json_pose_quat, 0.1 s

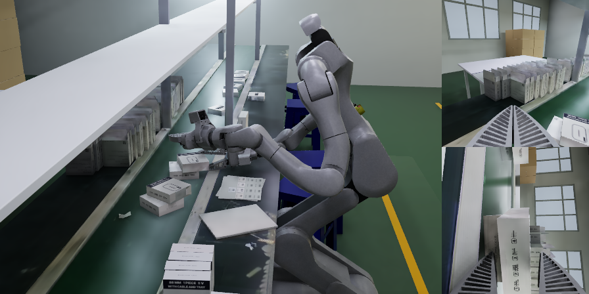R 431 -258 48, 96 24 -12, 12 0 99, 67. L 499 45 256, 74 -63 -24, -64 -76 0, 0. Base. Camera 127 1742 848, 10 -93 -34, -99 -11 0
{"right": {"position": [0.431, -0.258, 0.048], "rotation": [0.402, 0.469, 0.583, 0.528], "gripper": 0.067}, "left": {"position": [0.499, 0.045, 0.256], "rotation": [0.212, 0.740, -0.270, 0.578], "gripper": 0.000}, "base": [0.000, 0.000, 0.000]}

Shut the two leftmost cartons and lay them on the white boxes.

{"right": {"position": [0.431, -0.259, 0.049], "gripper": 0.068}, "left": {"rotation": [0.212, 0.741, -0.270, 0.578]}}
